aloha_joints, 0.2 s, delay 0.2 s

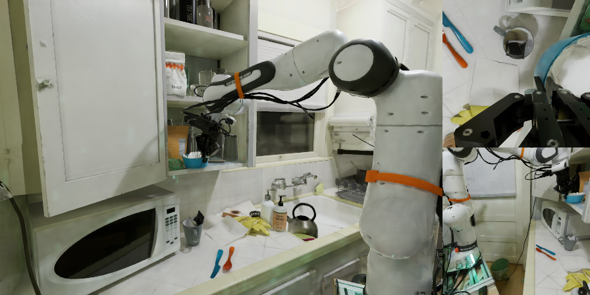R joints -27 -1 5 -107 2 125 84, 596 -230 403, 29 -9 -95, 91 -28 31, 8. Camera 179 560 541, 39 -91 -10, -92 -39 0
[-0.469, -0.020, 0.089, -1.870, 0.039, 2.180, 1.471, 0.09]

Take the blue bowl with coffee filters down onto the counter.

[-0.470, -0.026, 0.085, -1.826, 0.045, 2.130, 1.466, 0.00]
